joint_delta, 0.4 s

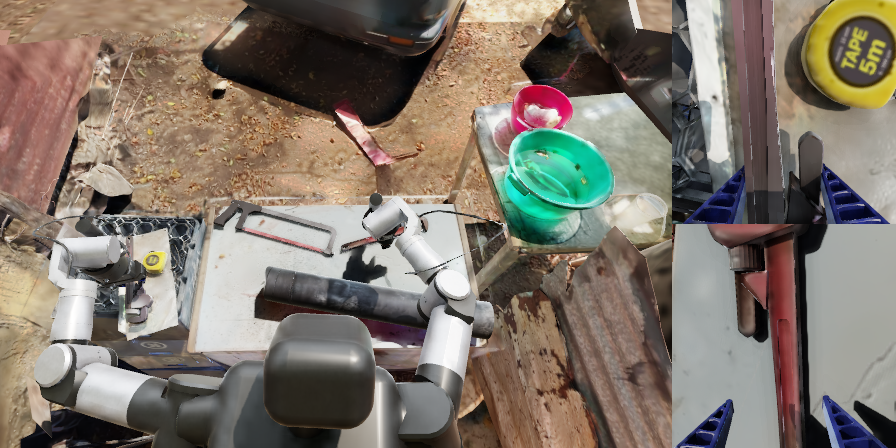R joints -75 -36 58 -55 -59 70 20, 564 -186 76, 32 -11 -94, -91 -31 -28, 60. L joints -22 78 -4 -73 71 89 81, 337 575 142, 8 11 -99, 31 -95 -8, 48. Camera 23 -49 1208, 45 1 -89, 3 -100 0

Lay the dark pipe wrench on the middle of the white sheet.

R503506514501522490506501 L427473450585474519536484
